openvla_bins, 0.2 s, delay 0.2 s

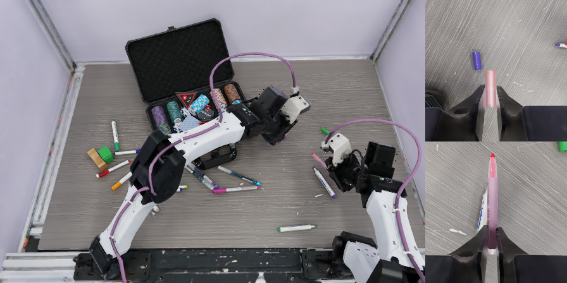R 342 89 944, -28 -20 94, 79 -60 11, 10. L 204 -20 998, 65 5 76, 49 74 -47, 11. Camera 951, -3 -50 -86

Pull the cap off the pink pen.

141 130 129 128 131 144 0 136 131 138 129 127 125 0
